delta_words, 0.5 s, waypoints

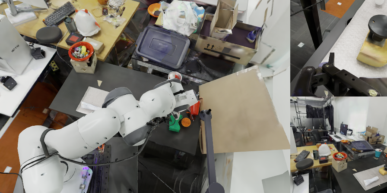R 9 1113 439, -79 61 -12, -18 -5 98, 86. Camera 1213, 0 89 46, 100 0 0

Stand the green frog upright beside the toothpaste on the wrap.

R right 79 near 13 tipaway 2 ccw 34 tipright 21
